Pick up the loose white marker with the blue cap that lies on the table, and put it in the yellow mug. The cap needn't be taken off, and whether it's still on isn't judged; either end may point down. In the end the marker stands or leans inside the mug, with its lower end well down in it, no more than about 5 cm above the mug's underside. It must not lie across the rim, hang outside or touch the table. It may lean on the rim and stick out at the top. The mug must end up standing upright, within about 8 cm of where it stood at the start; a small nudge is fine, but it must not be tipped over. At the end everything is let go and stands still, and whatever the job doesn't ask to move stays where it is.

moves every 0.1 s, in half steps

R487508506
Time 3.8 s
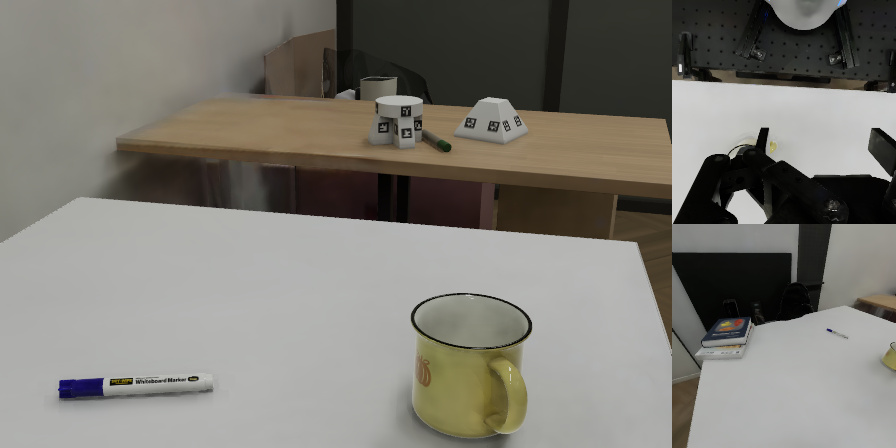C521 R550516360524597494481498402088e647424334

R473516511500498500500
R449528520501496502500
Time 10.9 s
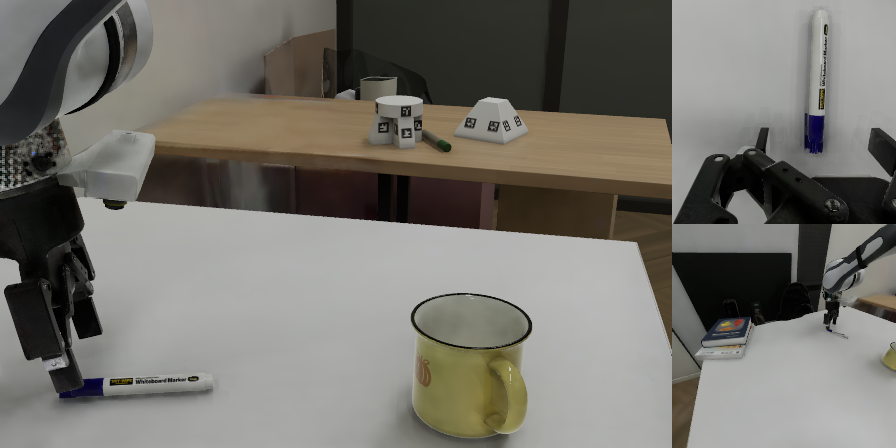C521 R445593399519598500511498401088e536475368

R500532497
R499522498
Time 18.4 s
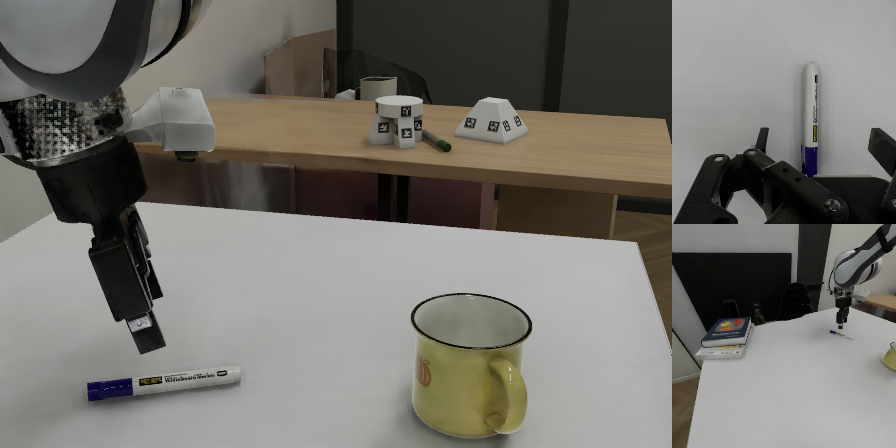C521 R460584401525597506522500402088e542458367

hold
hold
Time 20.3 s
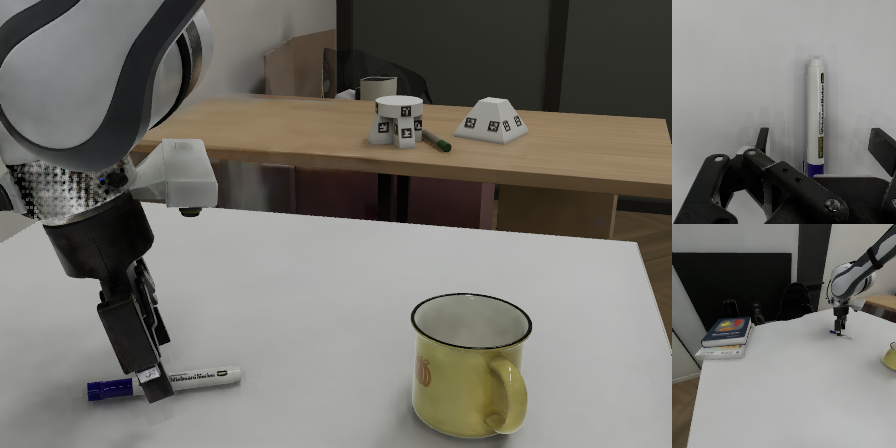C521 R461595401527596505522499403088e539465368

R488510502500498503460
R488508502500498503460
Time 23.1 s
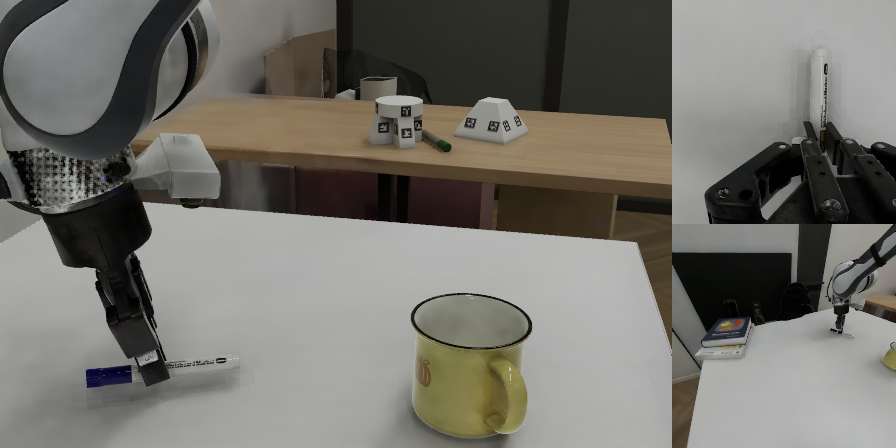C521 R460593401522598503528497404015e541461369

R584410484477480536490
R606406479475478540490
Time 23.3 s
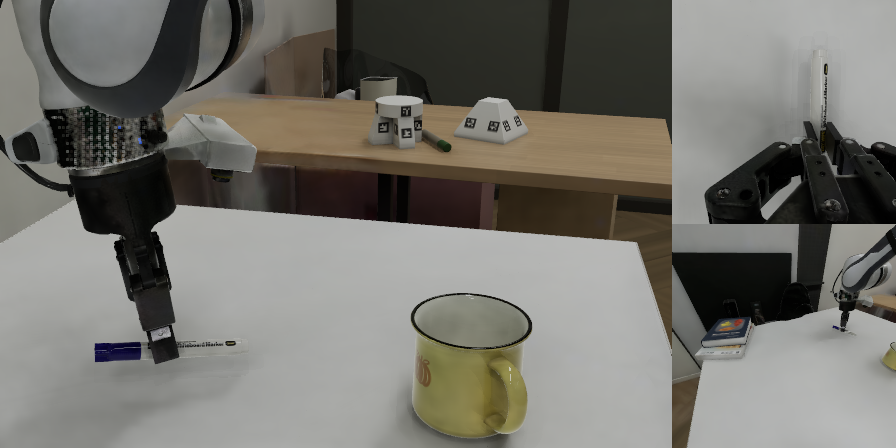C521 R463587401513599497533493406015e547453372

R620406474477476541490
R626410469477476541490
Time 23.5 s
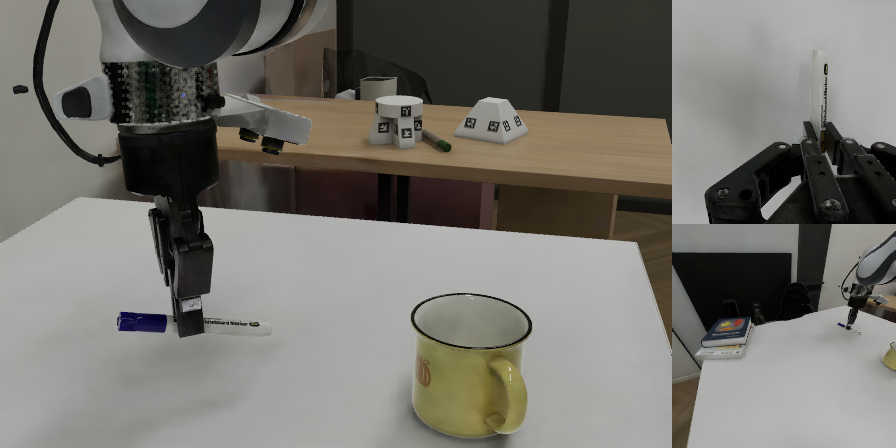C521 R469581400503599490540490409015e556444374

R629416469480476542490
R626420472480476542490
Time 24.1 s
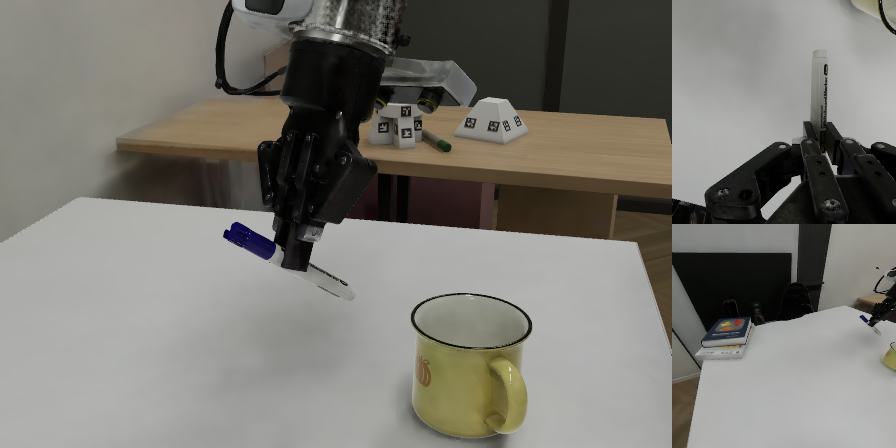C521 R491564394475591467560487421015e582425373

R624430486487478538490
R621430485486476537490
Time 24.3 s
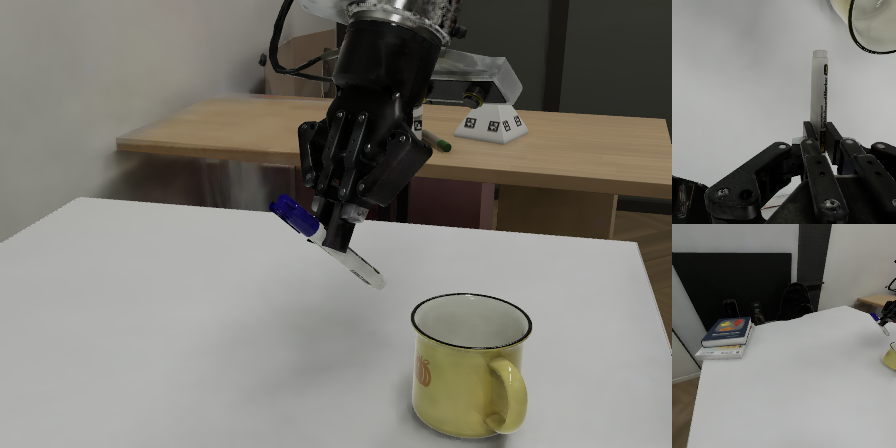C521 R498559393468586460566490426015e588422369

R618428485484478538490
R608434485485480535490
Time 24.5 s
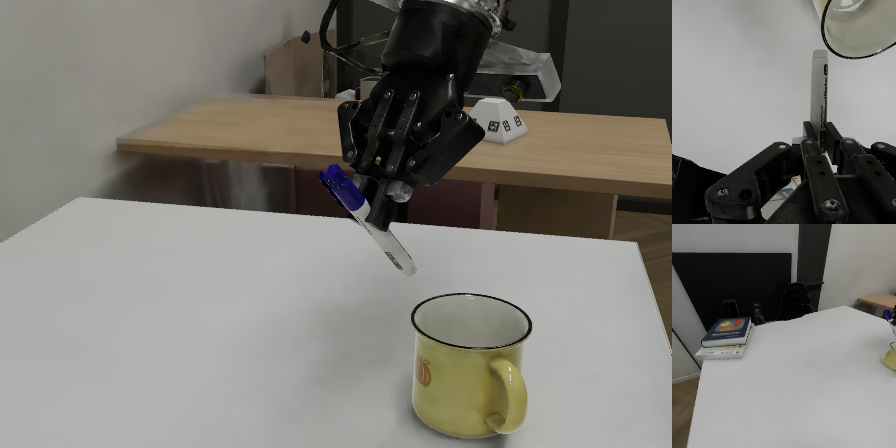C521 R506554392463580452572492431015e592419365

R598440486488482533490
R577454490491488525490
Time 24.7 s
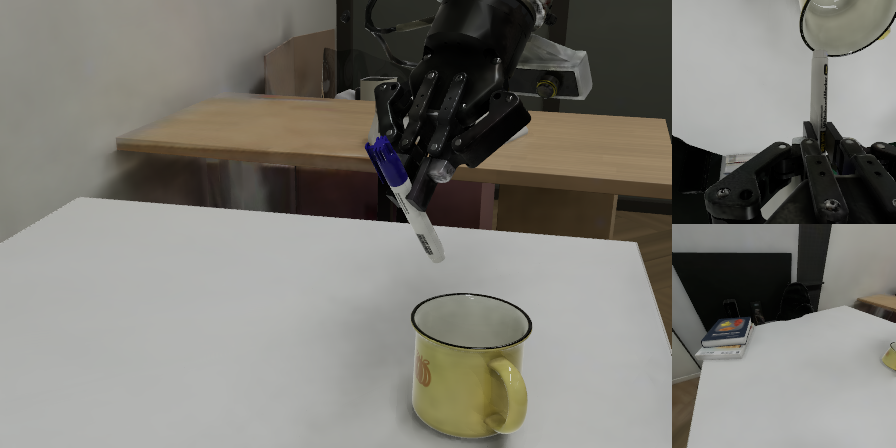C521 R513550391459574446576495435015e595418362

R555466492497492518490
R533480494500498510490
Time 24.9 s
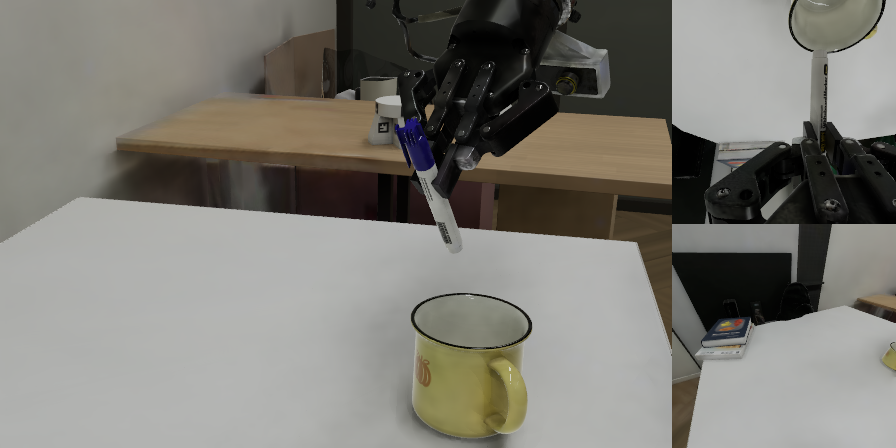C521 R516547391457571444578497438015e597417360

R522490495
R516494498
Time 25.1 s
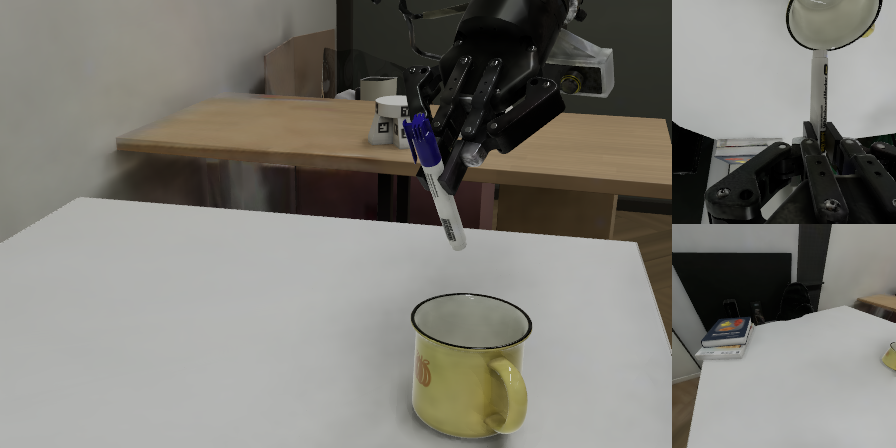C521 R517547390457571444579498438015e597417359

R513496500
R511498501
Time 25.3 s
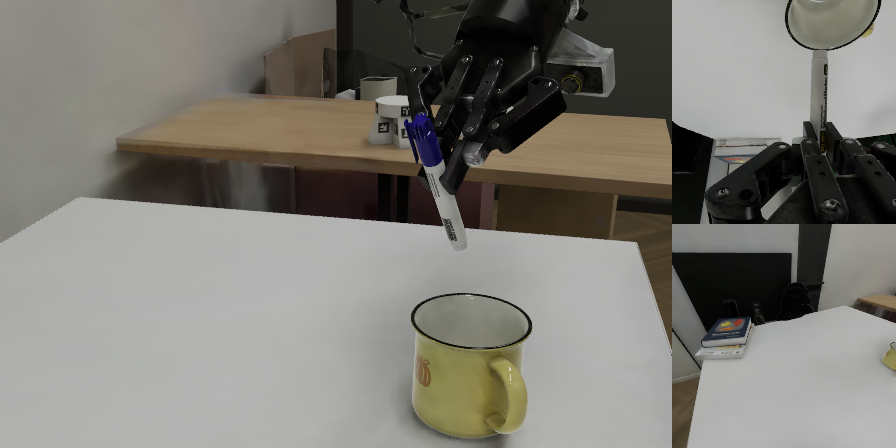C521 R517547390457571444579499438015e597417359

R511498501
R511498501
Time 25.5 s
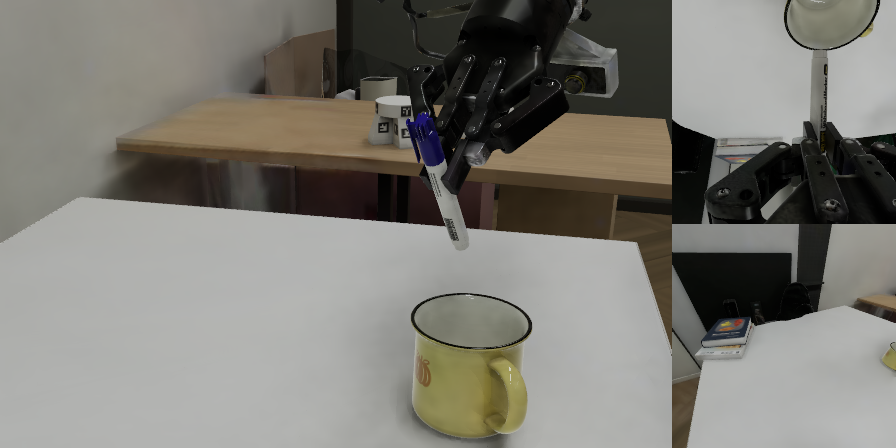C521 R518546390456570444578499438015e597417358

R510498503
R504498502
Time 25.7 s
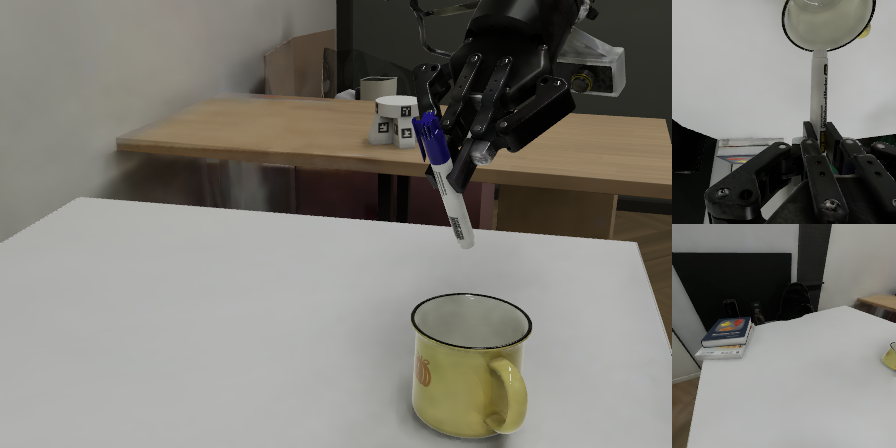C521 R519546390456571445578499437015e598416357

hold
hold
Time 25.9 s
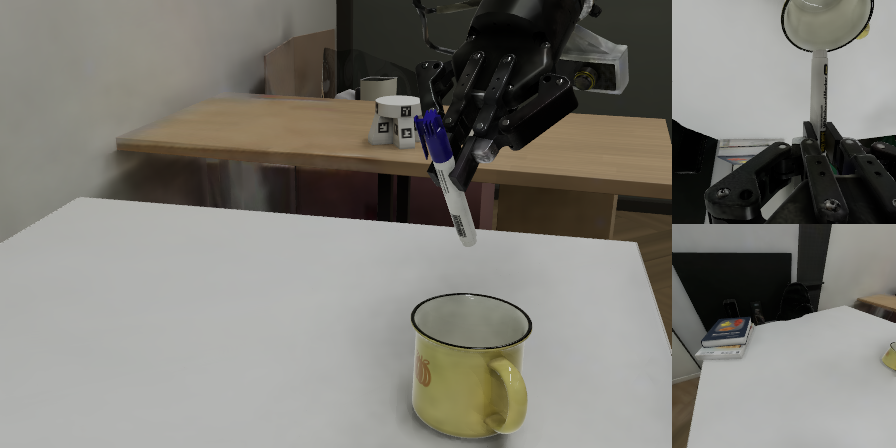C521 R519546390456571445577500437015e598416356

hold
R497504500
R497504500
R497504500
R497504500
R497504500
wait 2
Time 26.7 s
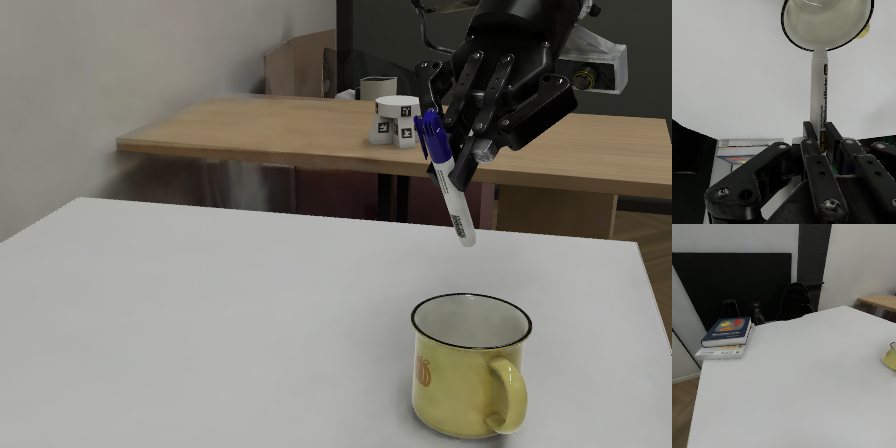C521 R519546390456571445578499437015e598416356

hold
hold
hold
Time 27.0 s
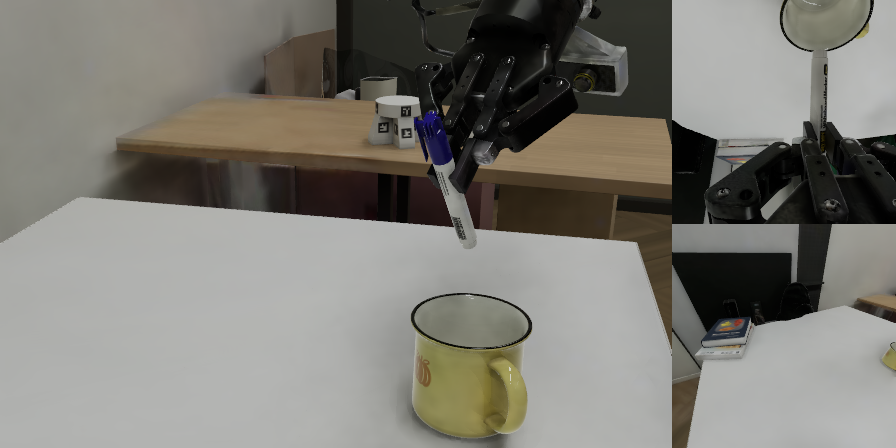C521 R519546390456571445578499437015e598416357

hold
R497500502
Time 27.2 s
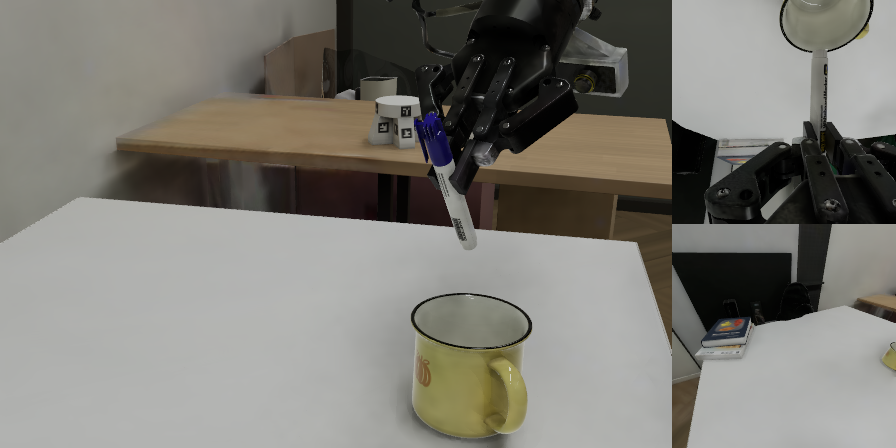C521 R519546390456571445577499437015e598416357

R497498502
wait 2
R501494502
R504488502498500501490
R516490500497500502490
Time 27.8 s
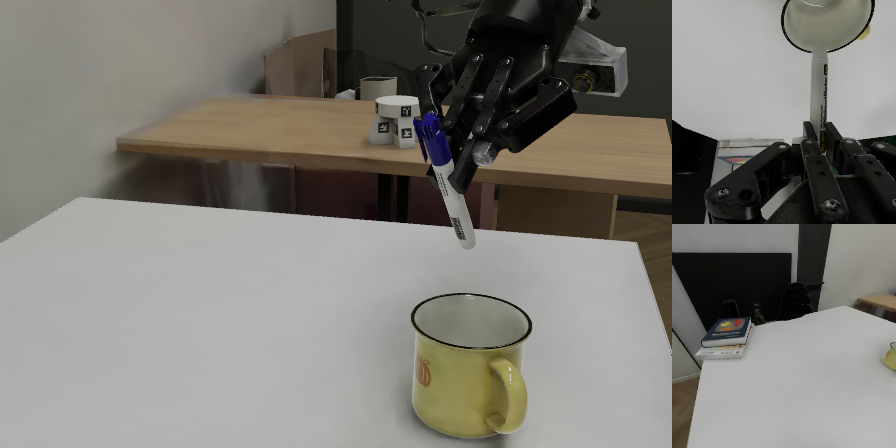C521 R519546390456571445577499437015e598416357

R527490499495500504490
R528506496494498505490
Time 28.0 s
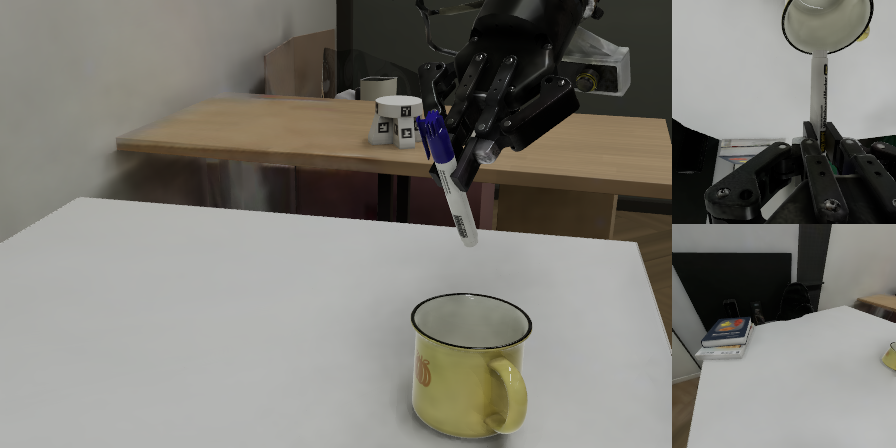C521 R520546391455571445577500436015e598416357

R528524493492498506490
R523546490491498505490
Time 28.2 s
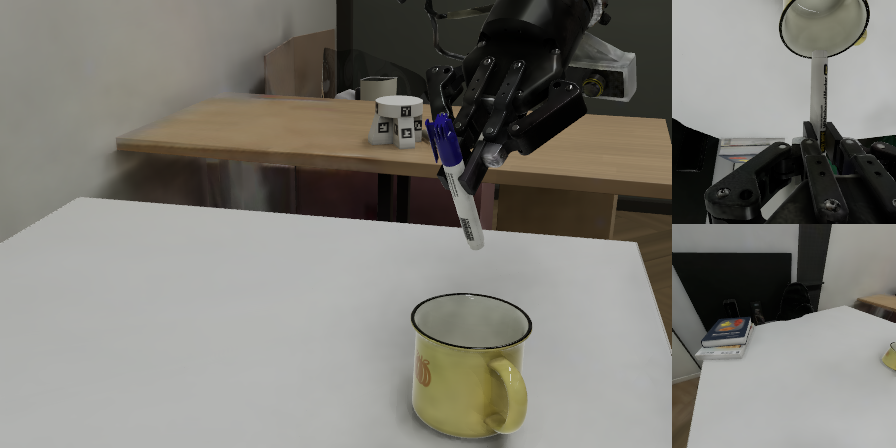C521 R521548391454570445577500436015e598417359

R518562491489498506490
R512582496489498506490
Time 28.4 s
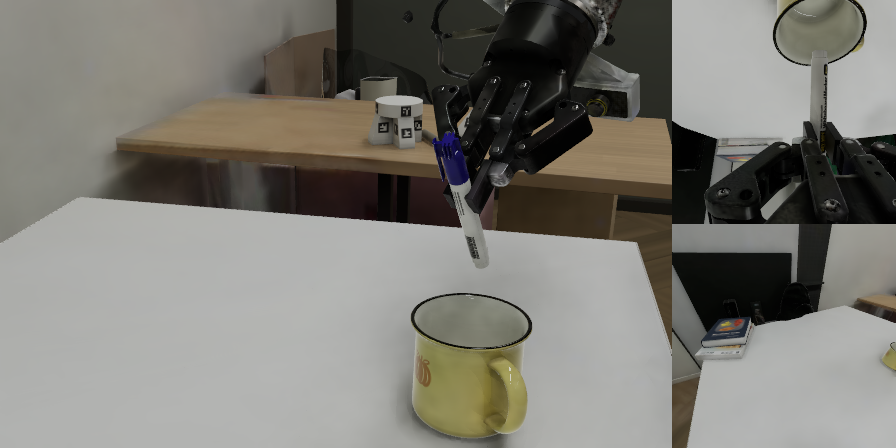C521 R522552391454568443577499437015e597418363

R510594500491500507490
R504582502492500506490
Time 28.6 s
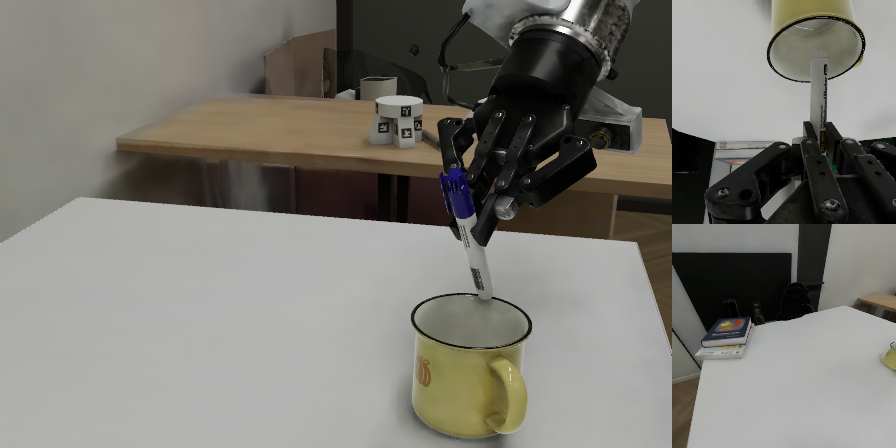C521 R524559390453567442577499437015e596420369

R500578503492500506490
R494574505495498504490
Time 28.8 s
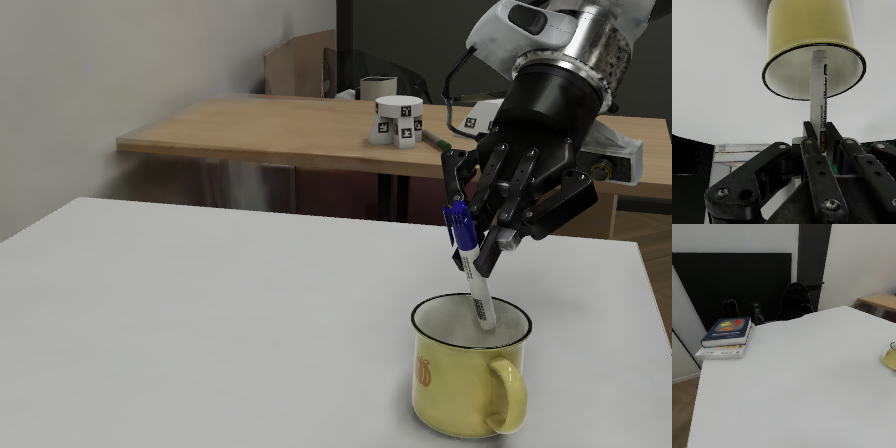C521 R524565390453566441577499437015e595422376

R492562506
R491550505
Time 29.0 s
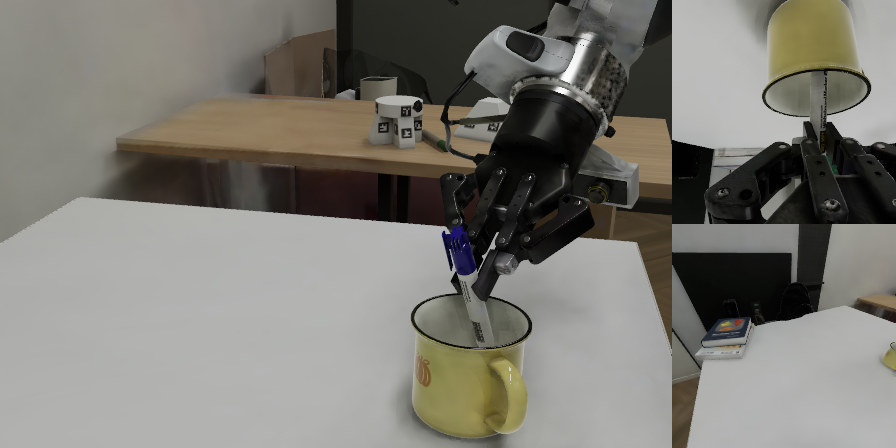C521 R524569390453565441577498437015e594425381

R492536503
R494524502
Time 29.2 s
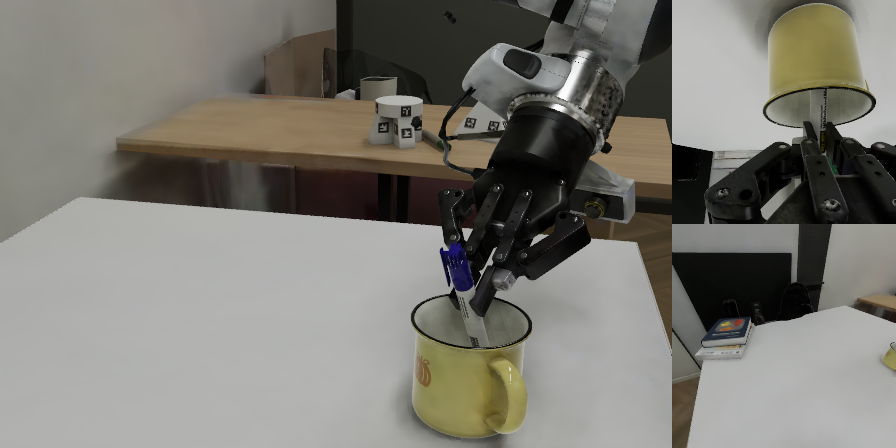C521 R524572391453565440577498437015e593427384

R494514502
R494508502e511508520
